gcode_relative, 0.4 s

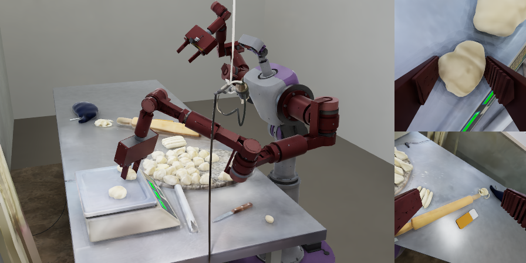R 261 -469 414, 77 3 -63, 32 -88 35, 92. L 706 214 132, 21 -31 -93, -82 -57 1, 49. Camera 978 1677 827, -32 -88 -34, -94 34 0

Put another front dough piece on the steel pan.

T2 G91 G1 X0.0 Y0.2 Z-2.0 A-0.3 B-0.3 C-0.1 S59.9
